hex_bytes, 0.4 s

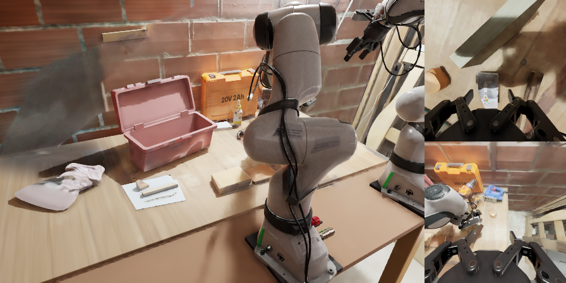R 580 249 1171, -23 87 42, 89 1 46, 90. L 361 587 1198, -1 100 -1, -60 -1 -80, 88. Camera 633, 0 48 88, 100 0 0

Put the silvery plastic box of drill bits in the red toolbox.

8008008008008008000008018038A38097F27F6051
